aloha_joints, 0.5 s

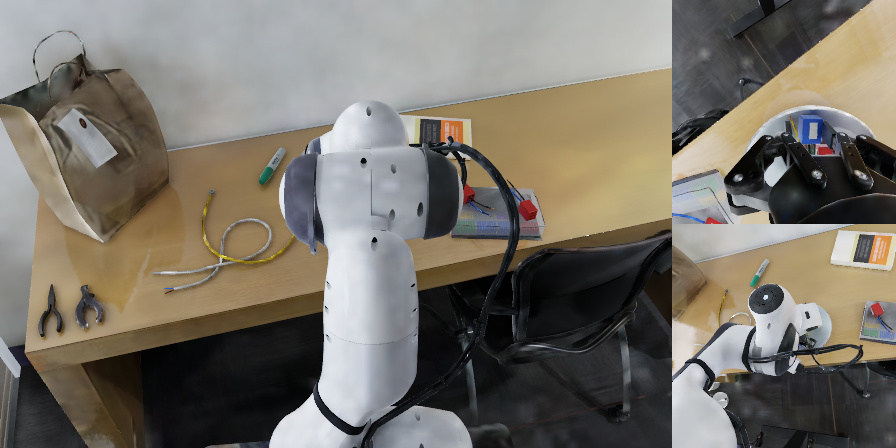R joints -4 25 -3 -116 0 140 20, 595 -81 44, -2 -3 -100, 48 88 -3, 48. Camera -342 69 1101, 68 -6 -73, -10 -100 -1
[-0.076, 0.438, -0.055, -2.016, -0.005, 2.441, 0.345, 0.53]

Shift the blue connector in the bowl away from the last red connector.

[-0.084, 0.458, -0.043, -1.996, 0.032, 2.447, 0.328, 0.53]
